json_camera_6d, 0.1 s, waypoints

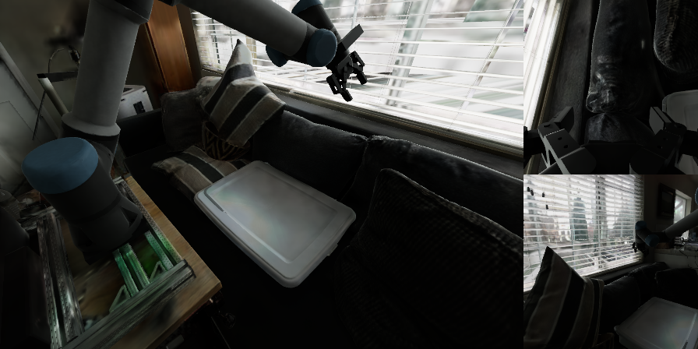R 306 -271 682, 65 70 31, -64 72 -27, 85. Camera 439, -5 -80 -60
{"arm": {"position": [0.306, -0.271, 0.682], "rotation": [0.408, 0.022, -0.913, -0.644, 0.715, -0.271], "gripper": 0.085}}

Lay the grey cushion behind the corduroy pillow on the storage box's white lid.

{"arm": {"position": [0.331, -0.254, 0.683], "rotation": [0.407, 0.024, -0.913, -0.646, 0.714, -0.269], "gripper": 0.085}}
